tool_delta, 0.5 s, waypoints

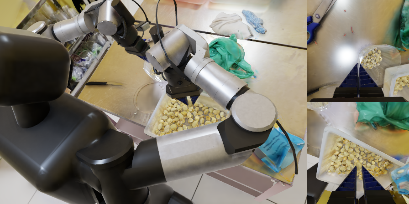R -77 711 363, 0 100 -1, 100 0 2, 17. L -248 740 614, 22 97 4, 84 -17 -52, 5. Camera 814, -26 85 46, 96 29 0

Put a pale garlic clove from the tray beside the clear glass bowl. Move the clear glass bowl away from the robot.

R575380501500500519483 L561492524500500498495
